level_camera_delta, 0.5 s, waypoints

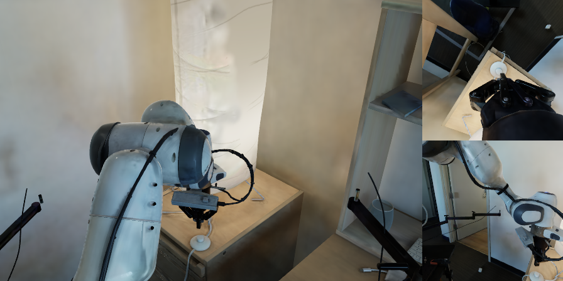R -38 891 1018, 0 100 -1, -98 1 20, 0. Camera 986, 0 49 87, 100 0 0

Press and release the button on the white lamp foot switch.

R502506504501501500500
